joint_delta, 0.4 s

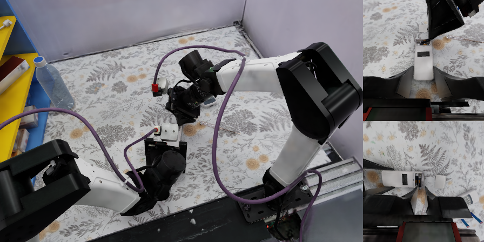R joints 21 93 53 -20 -26 -40, 309 -129 50, 25 55 -79, 92 -38 3, 20. L joints -74 113 44 38 -45 -23, 227 -72 22, 85 -38 -37, -41 -91 0, 55. Camera -137 3 702, 55 -17 -82, -31 -95 0

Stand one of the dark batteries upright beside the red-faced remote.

R500512488504499499499 L500500500500500500485
